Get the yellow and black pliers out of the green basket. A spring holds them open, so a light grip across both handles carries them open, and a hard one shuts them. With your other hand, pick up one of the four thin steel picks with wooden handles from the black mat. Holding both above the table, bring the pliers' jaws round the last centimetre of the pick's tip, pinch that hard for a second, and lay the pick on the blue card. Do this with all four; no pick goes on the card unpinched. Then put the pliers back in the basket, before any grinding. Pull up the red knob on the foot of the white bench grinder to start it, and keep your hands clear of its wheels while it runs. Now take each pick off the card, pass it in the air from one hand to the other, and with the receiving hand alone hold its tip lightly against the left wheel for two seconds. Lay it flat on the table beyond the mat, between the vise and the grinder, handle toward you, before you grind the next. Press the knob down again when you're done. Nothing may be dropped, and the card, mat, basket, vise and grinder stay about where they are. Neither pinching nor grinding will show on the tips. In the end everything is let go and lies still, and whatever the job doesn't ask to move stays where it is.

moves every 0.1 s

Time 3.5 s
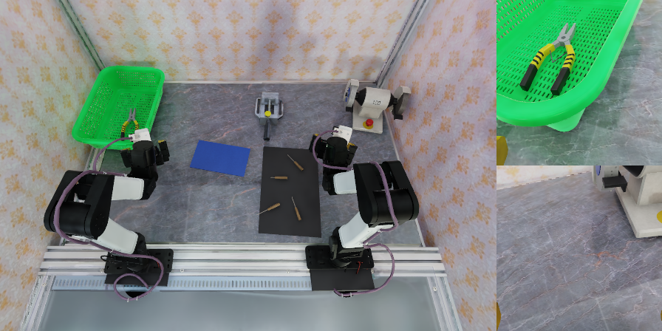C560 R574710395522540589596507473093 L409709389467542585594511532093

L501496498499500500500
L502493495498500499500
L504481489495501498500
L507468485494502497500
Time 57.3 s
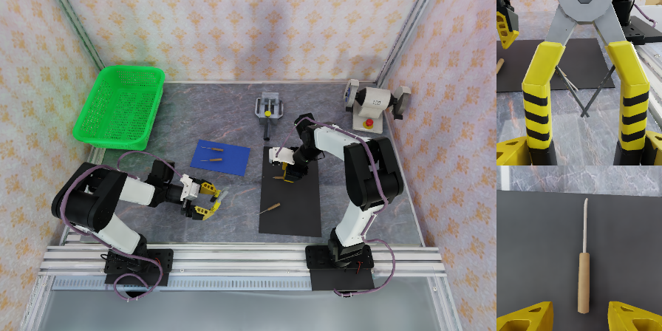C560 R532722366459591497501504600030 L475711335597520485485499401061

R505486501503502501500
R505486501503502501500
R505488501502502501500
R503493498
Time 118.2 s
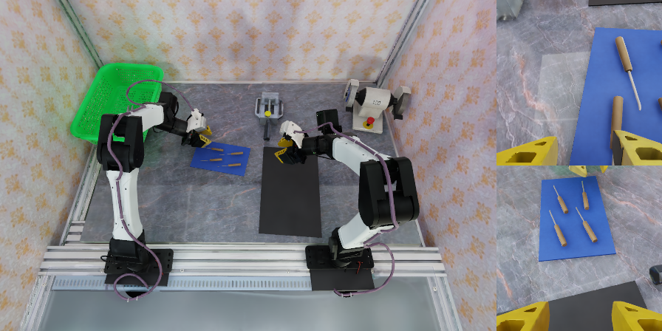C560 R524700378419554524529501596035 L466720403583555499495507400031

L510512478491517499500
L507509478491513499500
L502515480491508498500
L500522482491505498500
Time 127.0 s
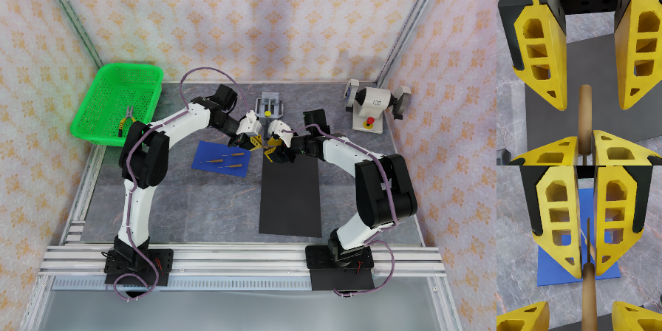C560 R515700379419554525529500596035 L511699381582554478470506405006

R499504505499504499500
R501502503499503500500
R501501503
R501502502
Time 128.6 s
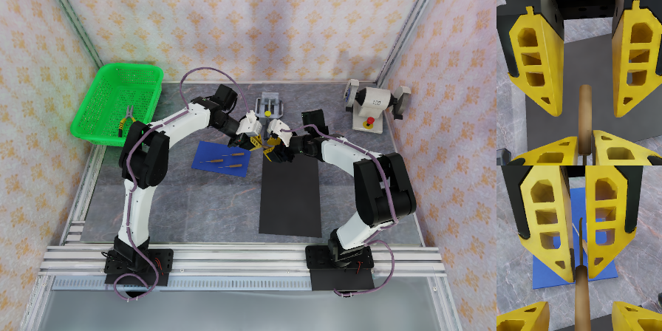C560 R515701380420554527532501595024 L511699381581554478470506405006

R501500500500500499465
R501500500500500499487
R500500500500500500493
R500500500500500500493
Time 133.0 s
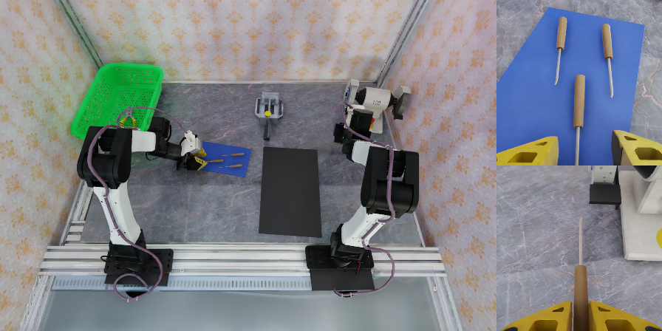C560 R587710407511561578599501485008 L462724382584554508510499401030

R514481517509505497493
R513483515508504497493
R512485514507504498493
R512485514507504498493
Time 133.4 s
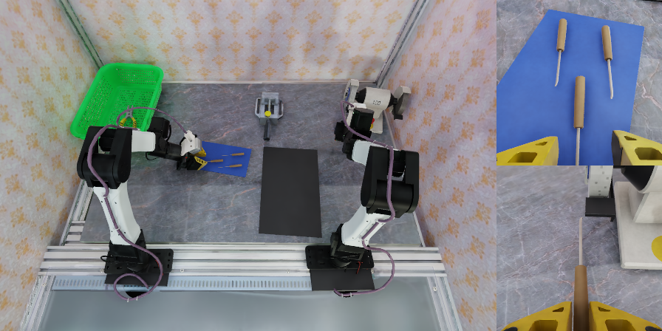C560 R588707409513558580599501484008 L462723382584553508510499400030

R511488512506504498493
R507493507503503498493
R503498503
hold
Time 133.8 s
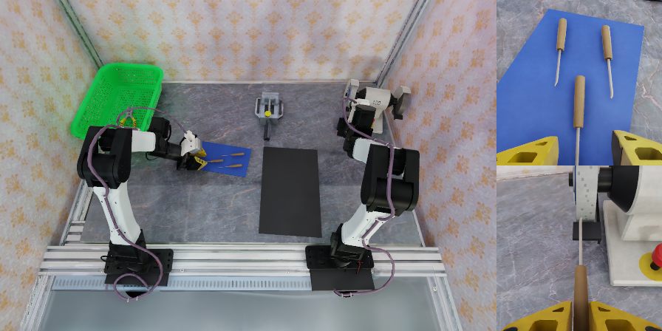C560 R590705411516555582598499481008 L462724382584553508510499400030

hold
R499502499
hold
hold
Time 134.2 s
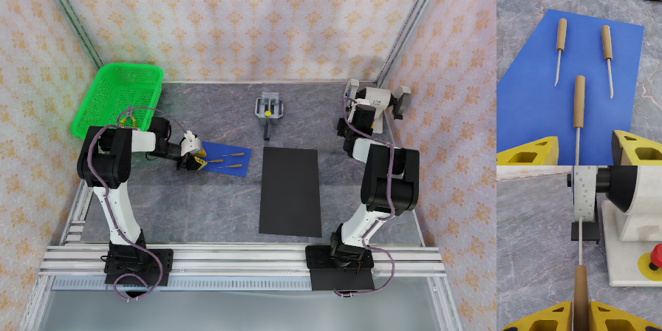C560 R590705411517555582598499480008 L462724382584553508510499400030

R498501499
hold
hold
hold
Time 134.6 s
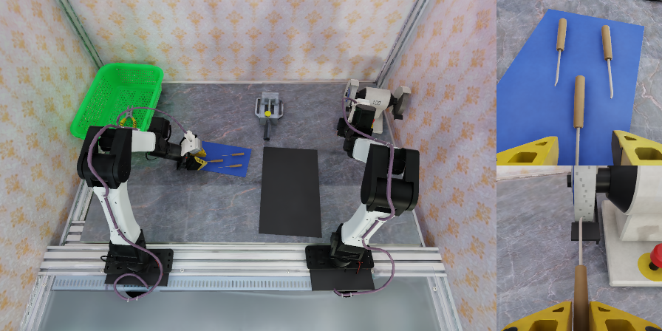C560 R590705411517555582598499480008 L462724382584553508510499400030

hold
hold
hold
hold
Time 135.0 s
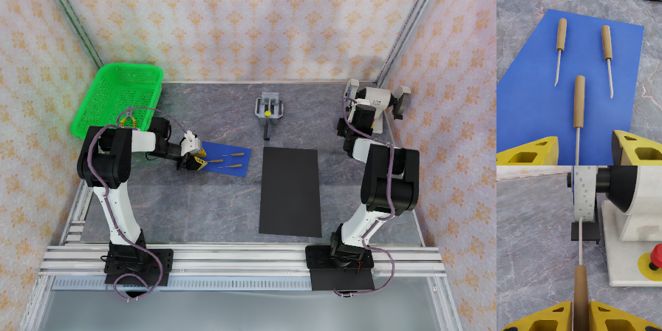C560 R590705411517555582598499480008 L462724382584553508510499400030

hold
hold
hold
hold
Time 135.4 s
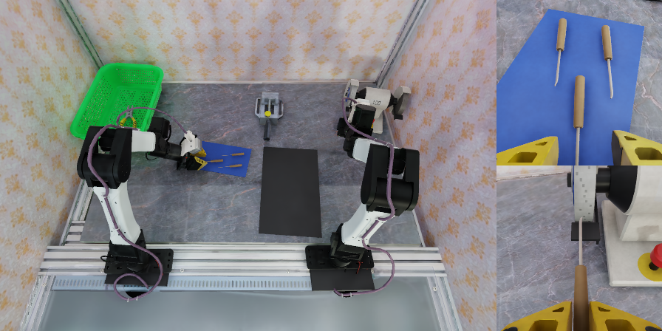C560 R590705411517555582598499480008 L462724382584553508510499400030

hold
hold
hold
hold
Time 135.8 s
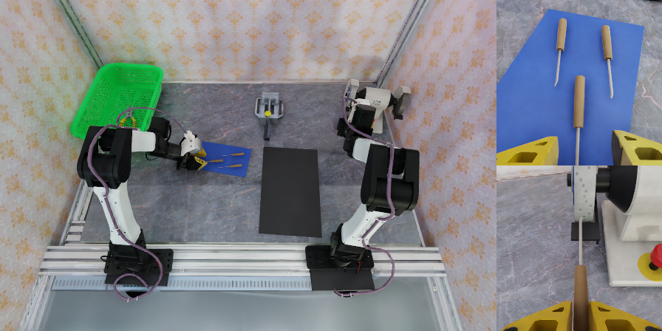C560 R590705411517555582598499480008 L462724382584553508510499400030

hold
hold
hold
hold
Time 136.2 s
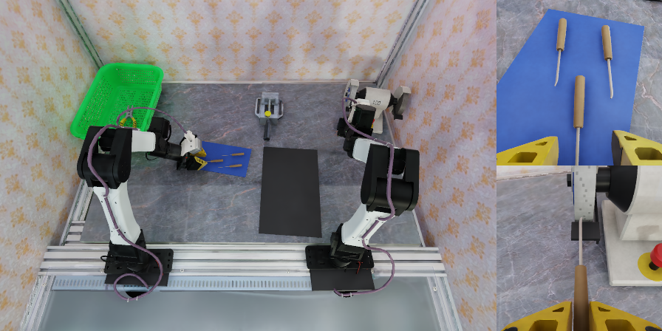C560 R590705411517555582598499480008 L462724382584553508510499400030

hold
hold
hold
hold
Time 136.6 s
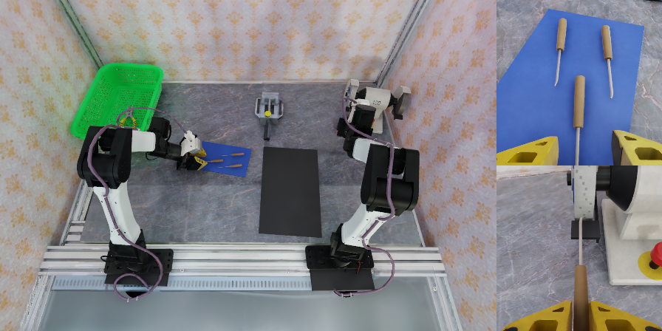C560 R590705411517555582598499480008 L462724382584553508510499400030

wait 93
R502502503
R504505506
R505507508
R506508510
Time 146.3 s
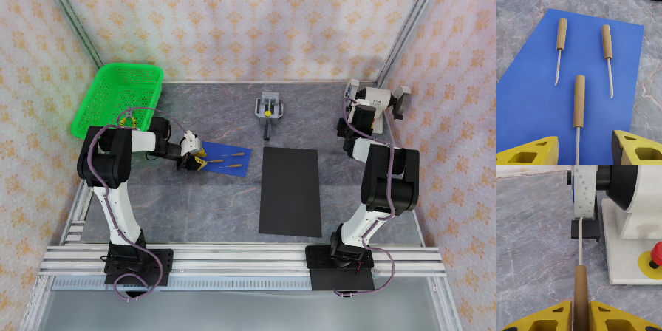C560 R590706411517556581598499480008 L462724382584553508510499400030

R506508510
R506505510
R505500511
R505498511503499500493
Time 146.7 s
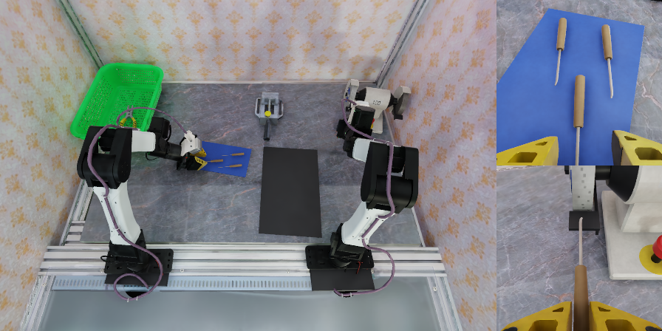C560 R591708411517557580598499480008 L462724382584553508510499400030

R505498511503499500493
R504498509
R501497507
R499496504
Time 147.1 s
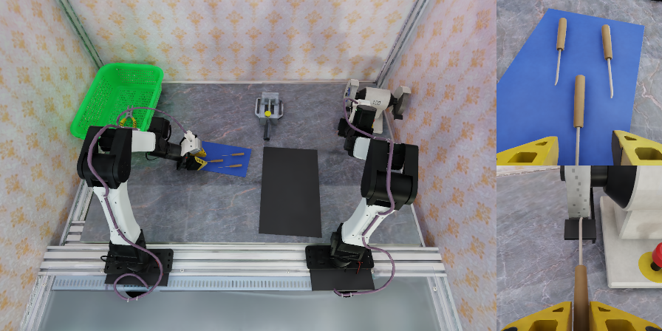C560 R592708413516555582598500480008 L462724382584553508510499400030

R499498502
hold
hold
hold
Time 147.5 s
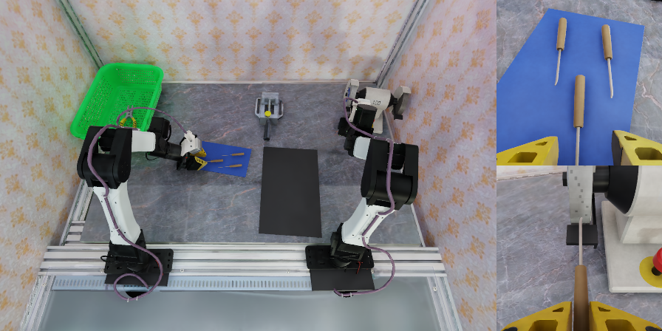C560 R592707414516555582598500481008 L462724382584553508510499400030

hold
hold
hold
hold
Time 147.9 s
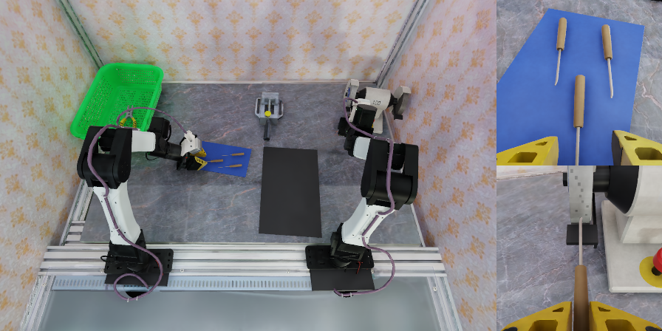C560 R592707414516555582598500481008 L462724382584553508510499400030

hold
hold
hold
hold
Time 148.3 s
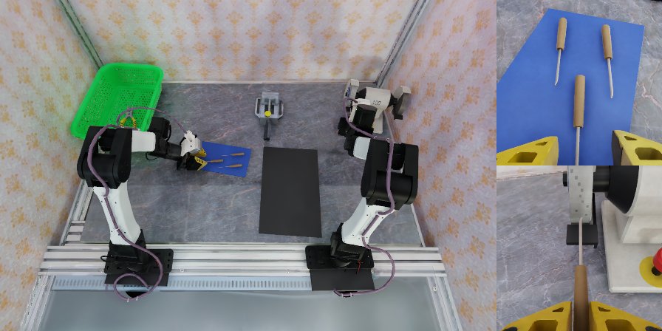C560 R592707414516555582598500481008 L462724382584553508510499400030

hold
hold
hold
hold
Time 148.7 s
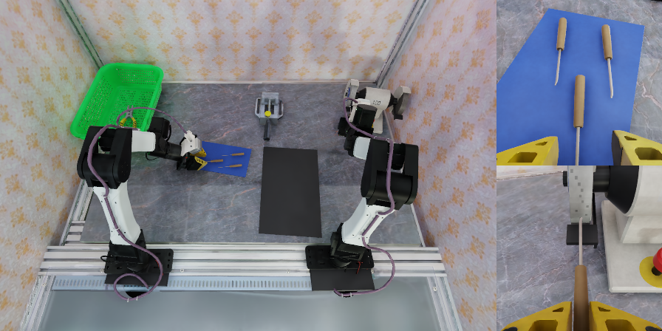C560 R592707414516555582598500481008 L462724382584553508510499400030

hold
hold
hold
R500505501
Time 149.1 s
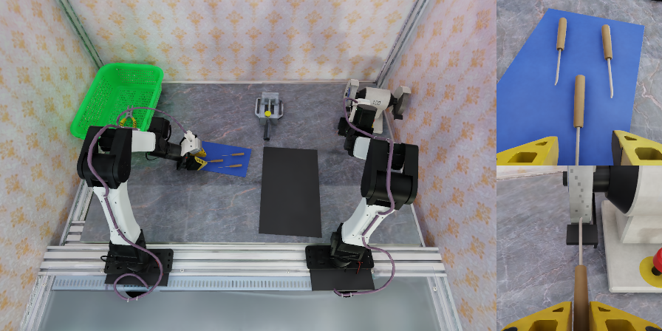C560 R592707414516555582598500481008 L462724382584553508510499400030

R501509503
R501511504499500500493
R501509505
R501501505
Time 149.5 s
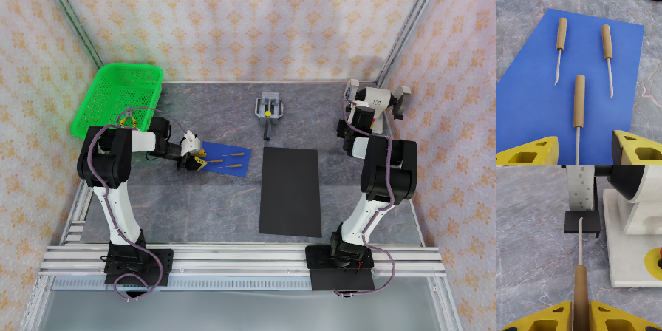C560 R592711414516557581598500481008 L462724382584553508510499400030

R501499504
R500499502
R500499502
R500499502
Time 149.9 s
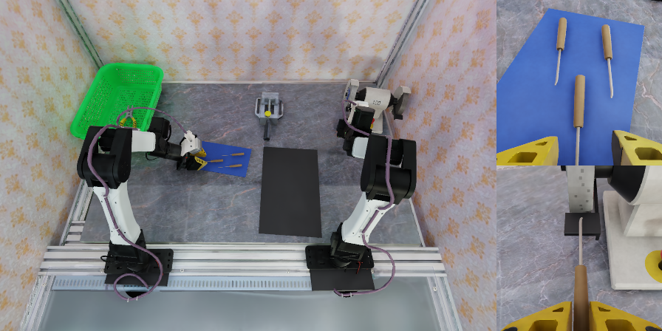C560 R592711415516556581598500481008 L462724382584553508510499400030

R500499502
R500499501
hold
hold
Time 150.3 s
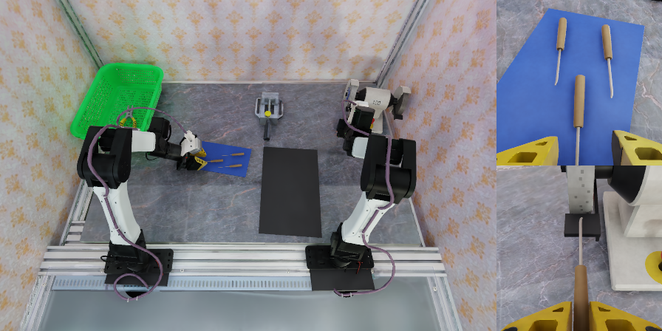C560 R592712415516556581598500481008 L462724382584553508510499400030

hold
hold
hold
hold
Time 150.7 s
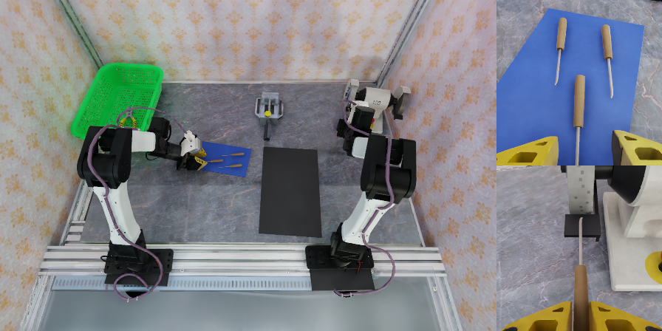C560 R592711415516556581598500481008 L462724382584553508510499400030

R500499501
hold
R501500502
R501500503
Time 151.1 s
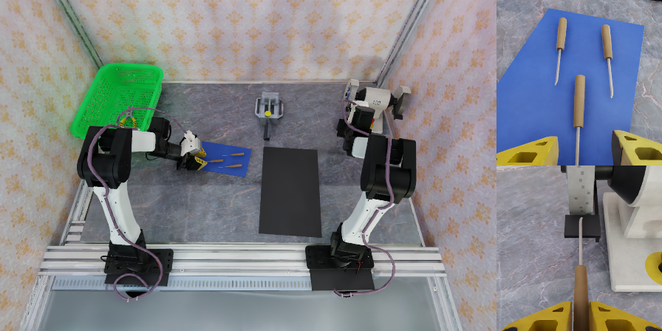C560 R592711415516556581598500481008 L462724382584553508510499400030

R501500503
R501499503
R501499503
R501499504
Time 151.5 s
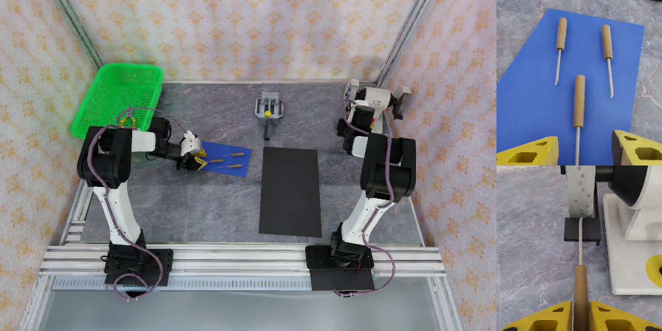C560 R592711416516556582598500481008 L462724382584553508510499400030

R501500504
R501500503
R501501503
R501500503
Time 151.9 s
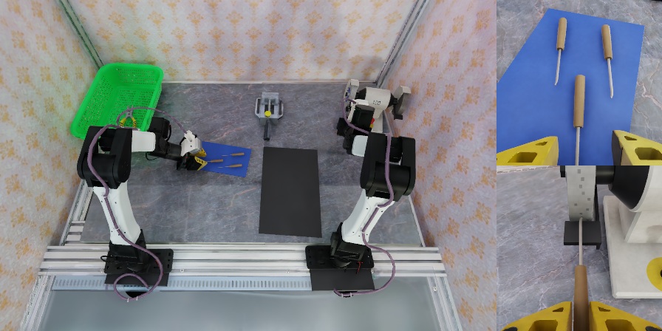C560 R592712417516556582598500481008 L462724382584553508510499400030

R501500503
R501500503
R501500503
R500500502
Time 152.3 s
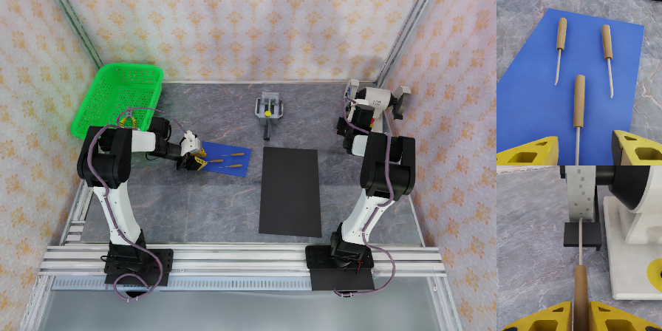C560 R593712417516555582598500481008 L462724382584553508510499400030

R501500502
hold
hold
hold
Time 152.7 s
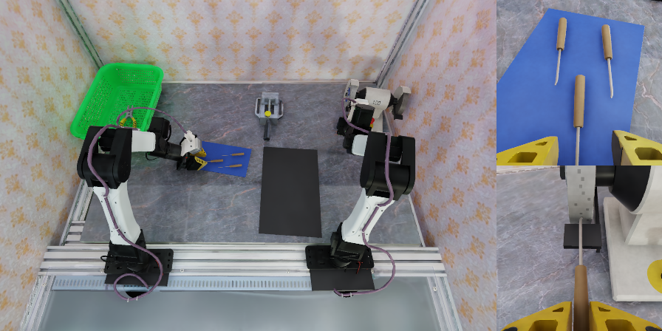C560 R593712417516555582598500481008 L462724382584553508510499400030

hold
hold
hold
hold
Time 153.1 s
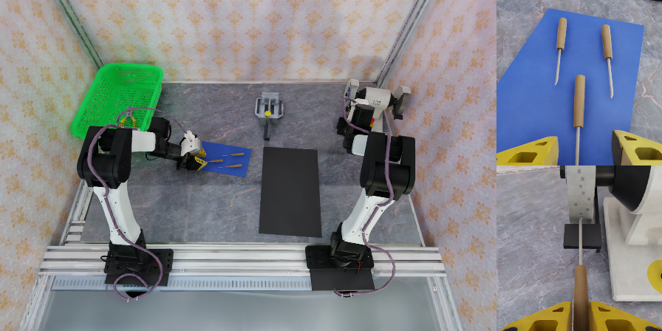C560 R593712417516555582598500481008 L462724382584553508510499400030

hold
hold
hold
hold
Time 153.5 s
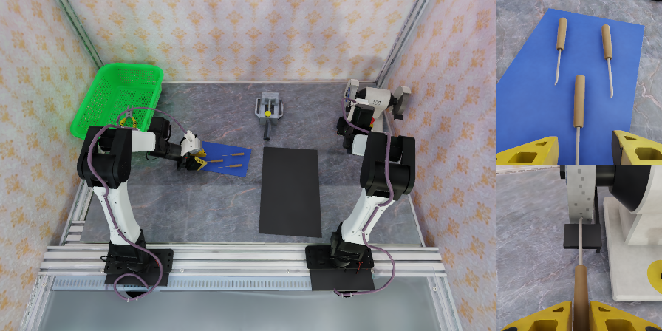C560 R593712417516555582598500481008 L462724382584553508510499400030

hold
hold
hold
hold
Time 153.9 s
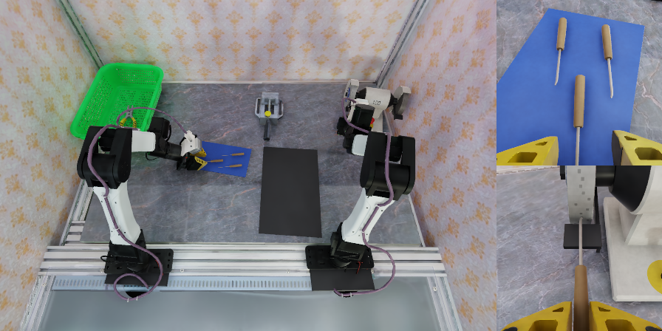C560 R593712417516555582598500481008 L462724382584553508510499400030

hold
hold
hold
hold
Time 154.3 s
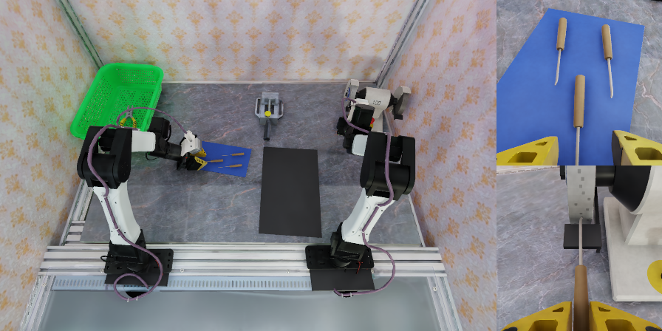C560 R593712417516555582598500481008 L462724382584553508510499400030

hold
hold
hold
hold
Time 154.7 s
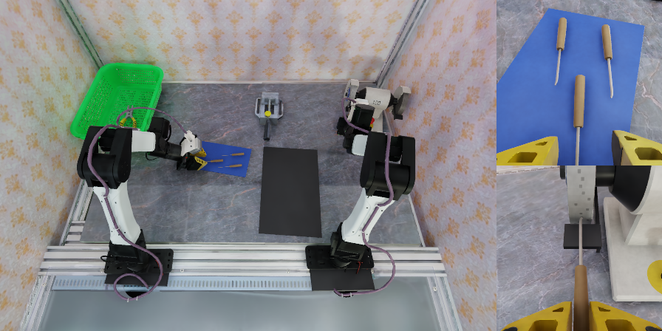C560 R593712417516555582598500481008 L462724382584553508510499400030

hold
hold
hold
hold
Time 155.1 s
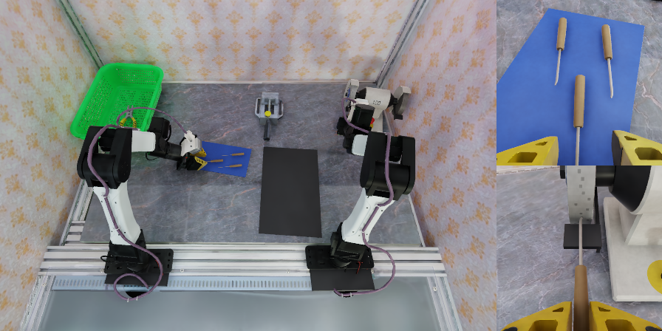C560 R593712417516555582598500481008 L462724382584553508510499400030

R498498492
R497496483
R485494470
R473492457500498500493
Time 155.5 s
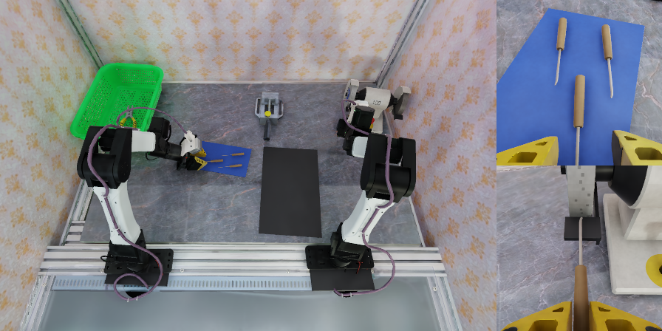C560 R591712414516556581598499481008 L462724382584553508510499400030

R449497471500494500493
R429501492501491500493
R418508509501490501493
R419513513501491501493
